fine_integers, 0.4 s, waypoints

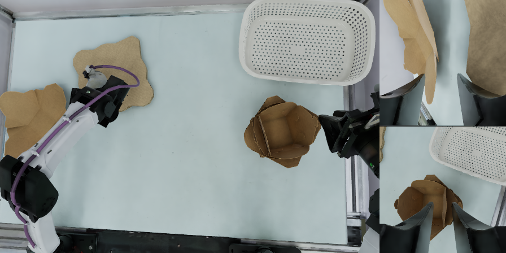R 374 -396 309, 78 36 -51, 31 -93 -18, 28. L 409 278 52, 22 80 -56, 6 -58 -81, 48. Camera 295 -193 872, 10 13 -99, 2 -99 -13
37381,-39579,30943,-24772,-2697,-13404,2775,40902,27832,5215,-21714,579,-2762,4780

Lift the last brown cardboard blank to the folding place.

37381,-39578,30944,-24772,-2698,-13404,2814,40719,32090,3611,-21718,298,-3035,4081
